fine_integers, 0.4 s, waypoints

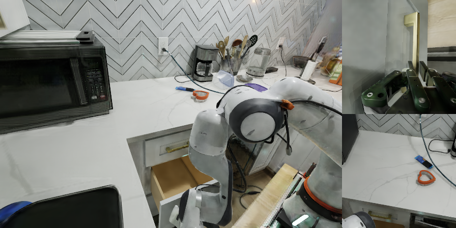R 336 212 -385, 41 -51 -76, -81 19 -56, 17. Camera 87 610 477, 63 -56 -54, -63 -78 6
33586,21238,-38460,-16568,23795,-10697,1746

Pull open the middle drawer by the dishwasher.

31999,21689,-38154,-16337,23919,-10537,1771
